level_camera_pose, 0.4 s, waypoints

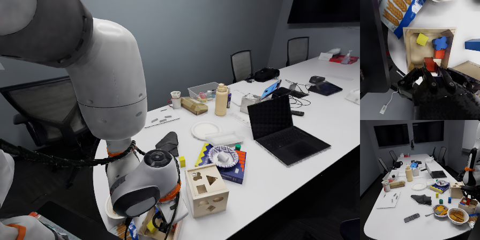R -74 625 269, 0 100 0, 31 0 95, 30. Camera 683, -4 55 84, 100 7 0
R482656317500600500531500595030

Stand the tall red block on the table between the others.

R478645314500600500530500595000
